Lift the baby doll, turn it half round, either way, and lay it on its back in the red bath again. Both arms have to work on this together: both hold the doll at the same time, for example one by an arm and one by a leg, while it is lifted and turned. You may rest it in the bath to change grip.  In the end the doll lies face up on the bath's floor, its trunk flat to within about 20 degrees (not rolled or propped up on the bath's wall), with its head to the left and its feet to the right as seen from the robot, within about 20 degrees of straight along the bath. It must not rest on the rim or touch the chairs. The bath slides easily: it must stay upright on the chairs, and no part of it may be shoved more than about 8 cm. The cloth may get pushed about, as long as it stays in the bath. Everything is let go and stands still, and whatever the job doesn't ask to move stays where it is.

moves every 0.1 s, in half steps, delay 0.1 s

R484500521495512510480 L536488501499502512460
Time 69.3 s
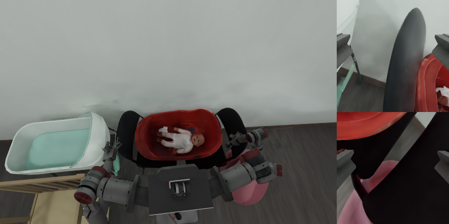C561 R615835369498595530570480568083e645792307 L382814370491540591592469523083e393785225

R464500541492522517480 L568476502498504526460
R442496559492536521488 L596472505497510532471e545508516
R429496568492544523500 L612474505494516538490e522514524
R421492567492546521500e430502576 L610482506492526541500
R418490558492548517500e429496568 L602492508490530537500
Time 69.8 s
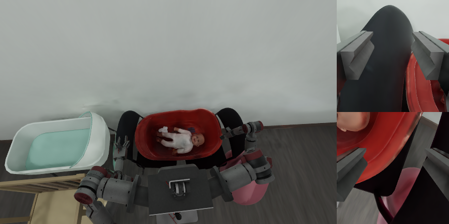C561 R604836382490597524591499541063e632795320 L405809371489540591599497513043e401788230

R419490551495548512500 L590504507491532533500
R415492544495550510500 L586510506489536531500e453546574
R414492534493550509500 L578520507485540529500e437552596
R415492528493550507500 L569522511487544529500
R416492522493550505500 L563528510486546525500
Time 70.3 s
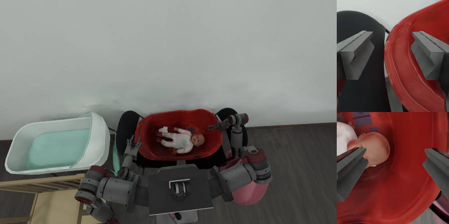C561 R584835393492597521599511489063e610793333 L429812372507551586593528476043e395797247

R418492516493550505500 L557534511484546525500e457528616
R421494510493550505500 L551536515484546523500e454520626
R423496505493550507500 L545538516486548525500
R424500497493548509500 L542542518484546523500
R426502493493548509500 L538544520484546521500
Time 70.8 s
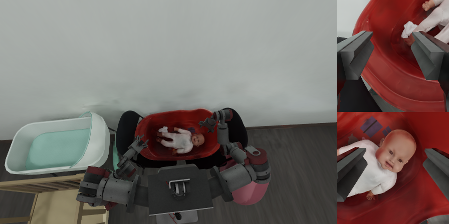C561 R565836395496599516578513439063e588789336 L445824374529568567564539433043e386802275

R433504488493550511500 L536542522486546521500
R437508482494550516500 L532544523488544521500
R440522472496546520500 L529554533494544522500
R441532466498546522500 L529564537498544524500
R440550460500538518500 L522586544505542529500
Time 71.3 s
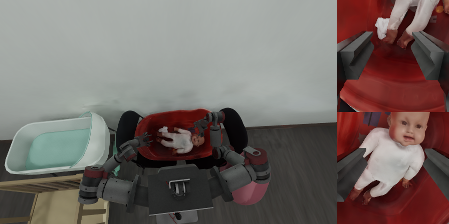C561 R549840390489598514537517408063e575787329 L455839379538582544519539410043e381797300

R436564458501526512500e502532434 L517602550511540529500
R440570460500514504500e514526455 L508612547517532528500
R449572467500500496500 L502614546524528524500
R456564474501494494500 L499604536524522520500
R462554478501490492500 L495590530523514516500
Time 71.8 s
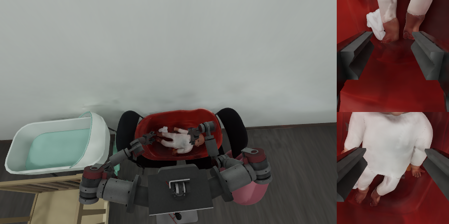C561 R534857381487598516518518403063e574793315 L458866392530584545478552418043e384794308

R479526490500494496500e511506507 L497550514511508509500
R492502499e517506514 L500514500
R503496508
R500496504
R498496504
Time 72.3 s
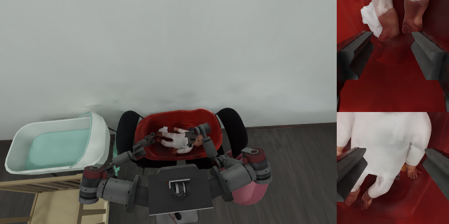C561 R530863379489598515521517404063e574794314 L457875395528582550471556423043e386795306

R498496502
hold
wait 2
L507532491496502498500
L516564483492504497500
L519574492492502499500
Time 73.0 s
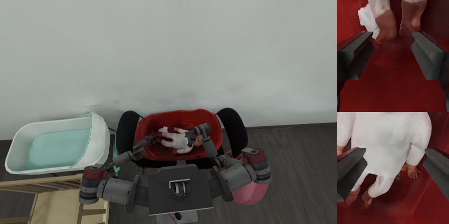C561 R530862379488598515521518404063e574794315 L458880394529583548471555422043e388795307

L524572502494502497500
L529568515
L526568523
L526552523
L524540518
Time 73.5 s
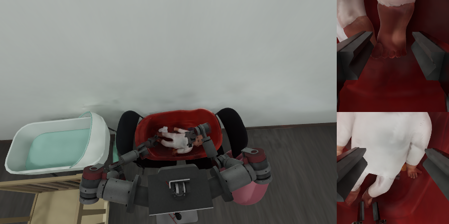C561 R530862379488598516521518404063e574794315 L463899396531584545470553421044e402793310

L518520502496498500500
L516502483490494497500
L503504468486494499500
L498504460482492500500
L496506455482492500500
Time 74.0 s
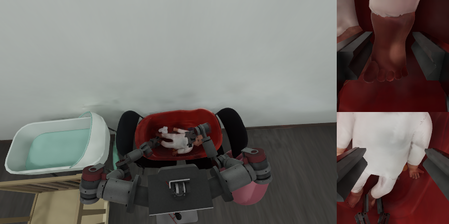C561 R530862379488598516521518404063e574794315 L466904393530587539472547416044e412790313

L498504454482490500500
L497502472490494501500e483500506
L497502494e489496509
L492504501
hold
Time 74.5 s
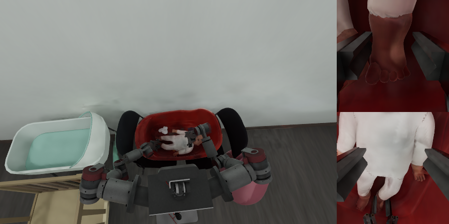C561 R530862379488598516521518404063e574794315 L467904386528590532477538411044e408791313

hold
hold
L506500499500500500515
L512500497500500500515
L529500493500500498510
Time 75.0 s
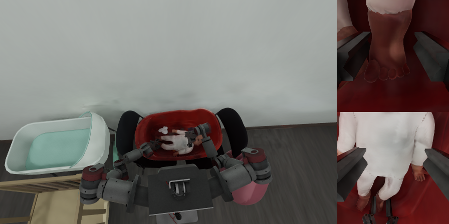C561 R530862379488598516521518404063e574794315 L466905385528591532477538410052e409790313

L541502490
L545502490
L547500490
L531498493
L516496498
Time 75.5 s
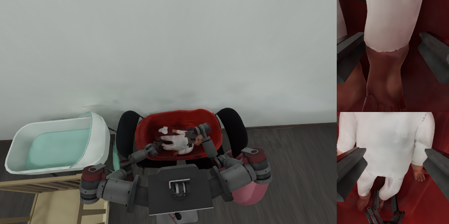C561 R530862379488598516521518404063e574794315 L475906383528591532477538410058e419788312

hold
hold
hold
hold
R500512496502486496500 L500500500500500500460
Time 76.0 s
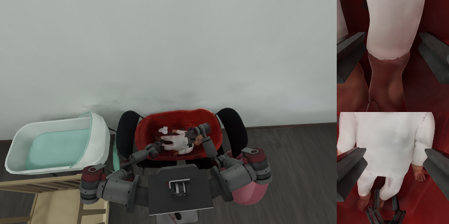C561 R530862379488598516521518404063e575794315 L476905383528591532478538410058e420787312

R501524494505472492500 L500500500500500500460
R501528492505470492500 L500500500500500500460
R501528492505470492500e531512511 L500500500500500500460
R501530492505472492500e535512515 L501498492494492497460
R506530497505470492500 L501494486486484497460
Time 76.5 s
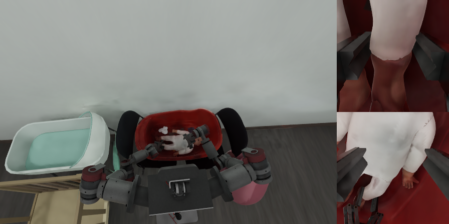C561 R529868377490598517546519413063e578796315 L477905383529590532478538410044e420787312

R505528494505470492500 L502492480478478494490
R503528492505472492500 L506488474475472492490
R501528490505470492500 L506488474475468490490e486492519
R501528492505470492500 L504488476477470490490e486492519
R501528492503470492500e519506510 L498490478477472492490
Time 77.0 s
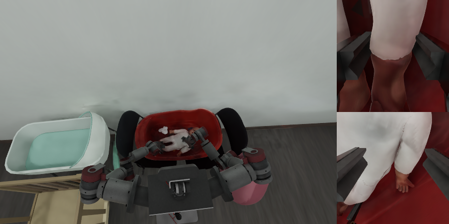C561 R530875375492598519570519431063e583798315 L478903376529594519502519402043e419786315

R501528492503470492500e519504510 L502488476475470492490
R504528496505472492500 L504488476475470492490
R503528492505472492500 L506488474475470492490
R500516496502484496500 L503492486484482494490
L500498498496496498490
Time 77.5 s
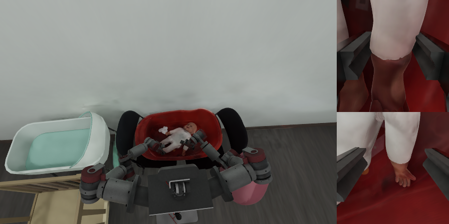C561 R530882373493598520587516453063e586799316 L479900370534594506528497404043e418784318

hold
hold
hold
R502530498
R504560496500502500500
R502572498
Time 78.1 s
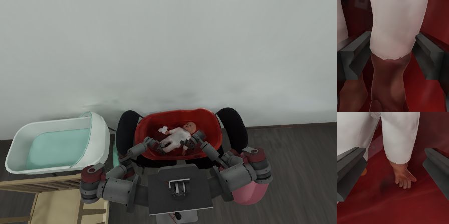C561 R530887373493598521587516454063e586799316 L479900369534594506529496404043e417784319

R499572506
R497556510
R495544510
R495522506
R496502502
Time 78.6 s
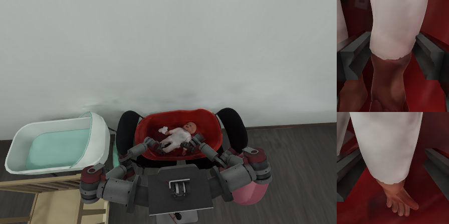C561 R531903374494598520587515453063e584798318 L479900369534594506529496404043e417784319

hold
hold
hold
R500500500500502502460
R500500500500502502460
R500502500500500500460
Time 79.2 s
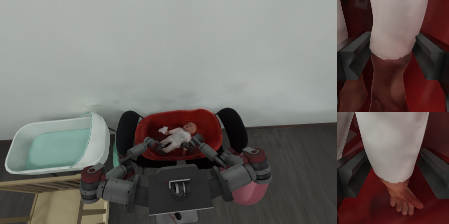C561 R530903374493598520587516453043e584798318 L479900370534594506529496404043e417784319

R500500500500500500466
R500500500500500500467
R500500500500500500467
R500500500500500500468
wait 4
R500480500 L500476498498498504490
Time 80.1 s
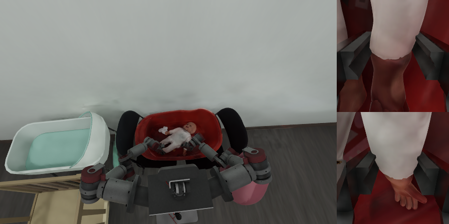C561 R529903374493598520587516453034e584798318 L479900370534594506529496404043e417784319

R500460500502500502490 L500452496495498506490
R498438498502496504490 L495424491493496509490
R500422498500492504490 L495398487491492513490
R500416500498490504490 L497392486491490513490
R500414502498490504490 L501390486489490513490
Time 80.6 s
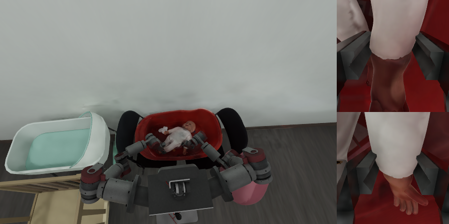C561 R529888373489597520588519456033e588799316 L480881365527596500536490407043e411782323

R500416504496488504490 L504390484487488515490
R498418504494486503490 L508388483485484515490
R497416508494486503490 L512388481483482514490e538430546
R497416508494484503490 L516386481481480514490e544418544
R497418512492480503490 L517384486481478514490
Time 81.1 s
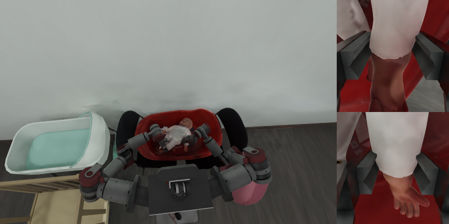C561 R528866373484598512593519468033e588797324 L481853359515598487552481417043e418769332

R495418514492478501490 L522386482479476512490
R492424517490474499490 L524398480477472508490
R490432519490470497490 L526408480477466506490
R488436523490468495490 L526420484480466500490
R484442525490466495490 L523428486482464498490
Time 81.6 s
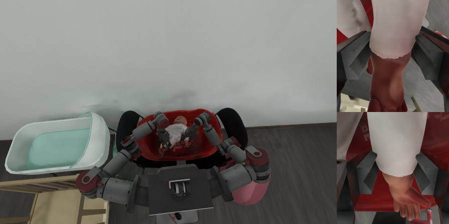C561 R527847376484599498598516491033e583786339 L486827353512594469574470440043e429750338

R481456526493466493490 L519446492484464496490
R481468528495466491490 L518460496484462494490e456496522
R481522528499466492490 L514512503487464493490e452520514
R479570526503466494490 L509560513490468495490
R489596513507478495490 L503588510494478497490
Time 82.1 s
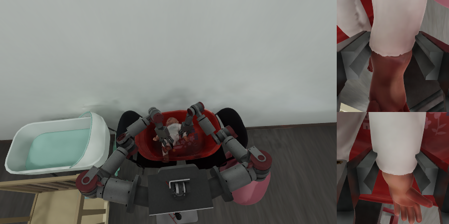C561 R523845382493599488597510523033e574771349 L492820352529588463588461474042e422750341

R495604506510492497490e485528466 L499600510500490500490
R498610498516496498490 L495608506506496501490
R499612490520496496490 L496612502510498501490
R499606488525498492490 L492616501510500501490
R497600488529502489490 L492616503510502501490
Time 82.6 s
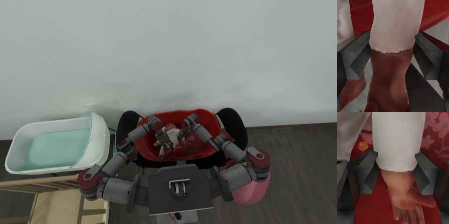C561 R522873384498600503595501531033e571779340 L492847354533589469589460479042e420762336

R495574485523502490490 L494588501508502503490
R493548487517502492490 L498562500508502503490
R497524494508502497490 L500530500
R498504498 L498508498e506494501
Le506490503
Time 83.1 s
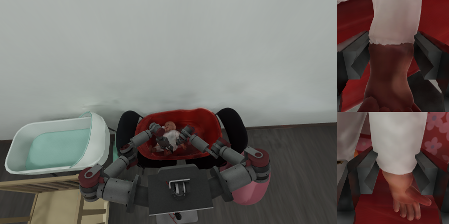C561 R520887382504598519595491528033e568784330 L492864355531591474589462475041e423768331

L496500504e508492501
L498500502e508494501
Le508494499
Le508494499
R500504500 L498498502500500500514e506494503
R500508500500500504490 L498494502500500500514e502492504
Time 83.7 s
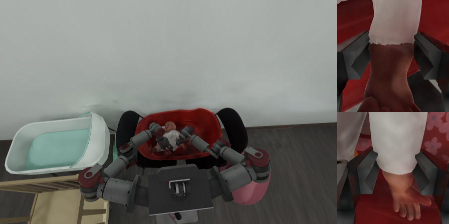C561 R520887382504598519595491528033e570785330 L491864355531591474589462475041e422767332

R496528498498504522490 L491470507500500500511
R499548494494508538490 L485448515
R507560491490508541490 L482442518
R509560491490508539490 L482440516
R507552491493512535490 L487444513
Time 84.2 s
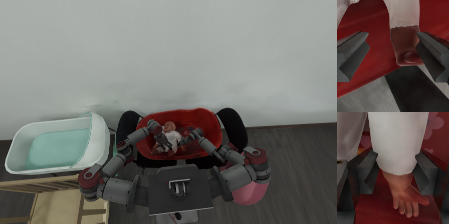C561 R518896381478596515595518527033e583794326 L488854358530592475590463476053e417765336

R507548493493512533490 L489450511
R508530497494508518490 L494472503
R506508499498504504490 L500492502
R498498502 Le502490504
hold
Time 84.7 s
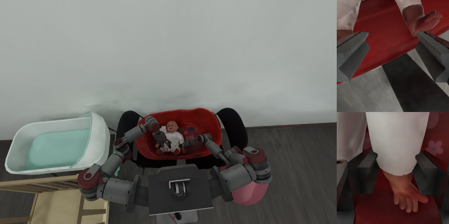C561 R520905380462592513592535520033e591798323 L486846359531592475590463476053e413763338

hold
hold
hold
hold
R504490500498502500527 L498498502
R508480499498502498527 L495498506
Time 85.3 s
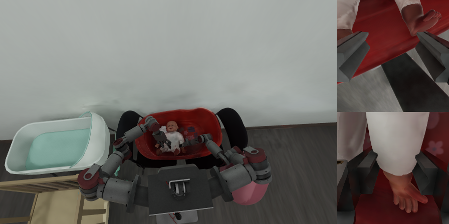C561 R520904380462592513592535519034e592798322 L486845359531592474590463476053e412762339

R523440490495506493522 L482500516508504499500
R536404483491510489505 L469500525514508497500
R538396480489510487500 L457508532515508495500
R530392479489510487500 L451514533515506495500
R518388478487512487500 L440526534516506496500
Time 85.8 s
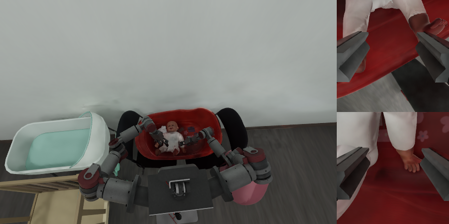C561 R526883376469595509595530509058e594799322 L480846365532593482587464466053e404765339

R506388476487514485500 L436534536518510496500
R489388471486514483500 L428548537520510496500
R475388465484516482500 L424560537523510494500
R450410459482518482500 L429584533525510492500
R430432455480520480500 L437598532525512492500
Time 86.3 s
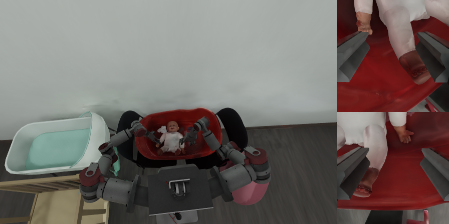C561 R525855368486599497598514490058e582790331 L463857376536593498580467450053e386772334

R420472452482518480500 L462600518523510494500
R418506456484514482500 L489596511521508494500
R452508473491506491500 L498556498510506497500
R484496494 L499516494
hold
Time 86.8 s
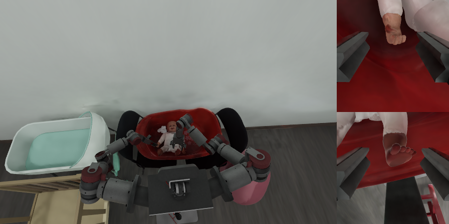C561 R509851358498599484597498476058e562775334 L457877380541591510574473438053e380782324

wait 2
R510514501501500512500 L508518501496486498500
R518530502504500522500 L514538505492472495500
R517556494500502516500 L522554504494480495500
R507570487499502510500 L530562503496490498500
R499570486 L534562503496494498500
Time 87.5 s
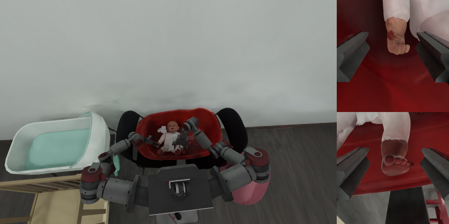C561 R511858358486598486597510476058e570784330 L460886382542590513581469451053e386784323

R495570485e515514491 L538560506
R493556489e510506501 L532546505
R496540496 L530530503
R498518498 L520514502
R500504498 L514500499
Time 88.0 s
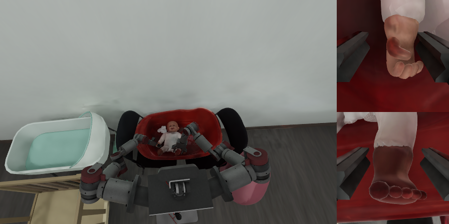C561 R510872356485598486596511476058e572788328 L465899383542590512582469452053e404784324

hold
hold
hold
R500500500500500500460 L500500500500500500460
R500500500500500500460 L500500500500500500460
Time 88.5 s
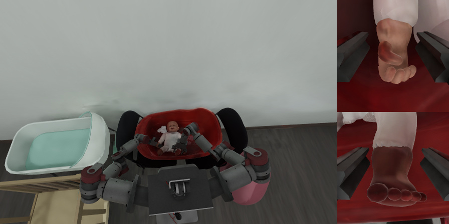C561 R510872356485598486596511476051e572788328 L467899383542590512582468452047e406783324

R500500500500500500460 L500500500500500500460
R500500500500500500466 L500500500500500500477
R500500500500500500469 L500500500500500500479
R500500500500500500469 L500500500500500500479
R500500500500500500469 L500500500500500500479
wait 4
R500478500 L500476498
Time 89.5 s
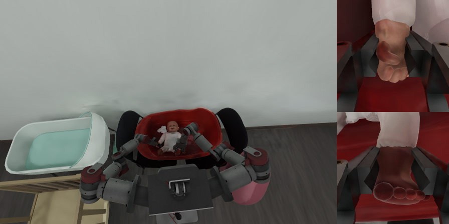C561 R509872356484598486596512476033e572788328 L467899383543590512582468452022e405783324

R502456500 L500454498502500500490
R510430503500492500490 L489430491506498503490
R516410506502482500490 L489408485506494505490
R527420515506470501490 L491418473507486507490
R540436522506460501490 L502430462505472507490
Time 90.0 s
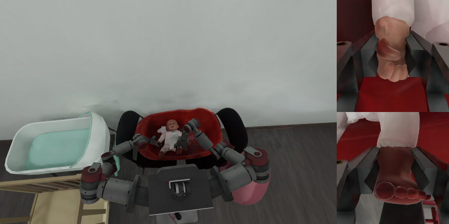C561 R512857356486598486598511485032e573786331 L468881380541590517586468460022e388785323

R548460525506456499490e526488543 L510452455501468508490
R547478529508456499490 L520468454499466506490
R549492533508456499490 L528478455498462504490e552536459
R547502535510456501490 L530484455494458503490e568532460
R543512534512458503490 L536484455488458503490
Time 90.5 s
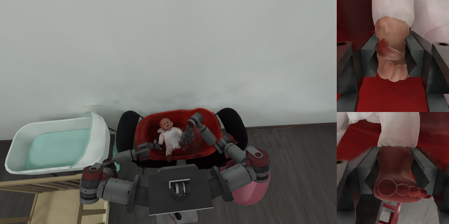C561 R524849363491599488596512527032e580784339 L472870369528592528596472494022e391790315

R541516534514460503490 L538482461486460503490
R543520538516462506490 L543478470484460500490
R544522542517462508490 L546474476482462498490
R548532545517464510490 L550474483478464494490
R550542547515466511490e574526483 L549476489475464492490
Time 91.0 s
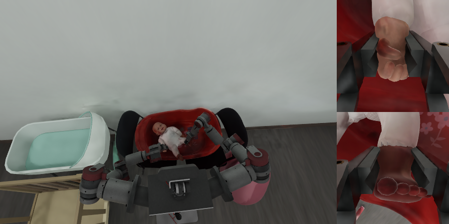C561 R533853373487599499576510565032e593788341 L481866360517596522589476538022e410790313

R547552551515468513490e574522479 L547480496473466487490e534460543
R545558551513470515490 L546482502471468483490e518458548
R545564555511472515490 L537488514473470483490
R544568561510472517490 L539492514476468482490
R542574562508474519490 L539500512480470480490
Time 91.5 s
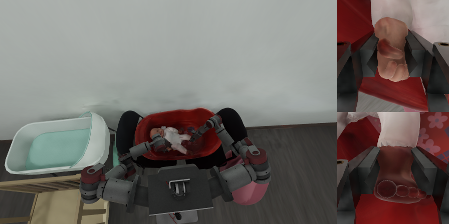C561 R542867387471595506547509588032e610792337 L492863361525597503567480572023e418783321

R542582564504474518490 L539508514484472480490e492488517
R532592545503484514490 L523532512488482483490e485492515
R519596528503496514490 L503550514491494485490
R509576511501500508490 L497550506493498491490
R504554502498504504490 L498542500
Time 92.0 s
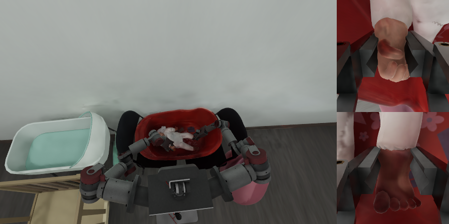C561 R550890397456590503529511595032e613792338 L499869364541591497547481586024e417781323

R502526502 L498522498
R502506502 L500504498
hold
hold
hold
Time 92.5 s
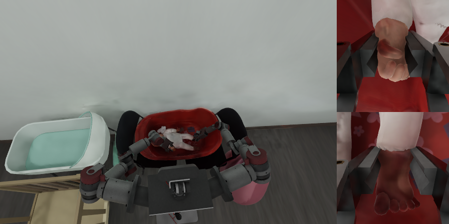C561 R550895397455589503530512595032e610791339 L499873364542591496547482587023e418781322

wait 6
R504494502502500498526 L498494500500500500536
R508488503502500498526 L494488499500500500536
R528450501500500500520 L476452500500500500529
R543414496 L461418504500500500510
R552404499 L453414508e435494528
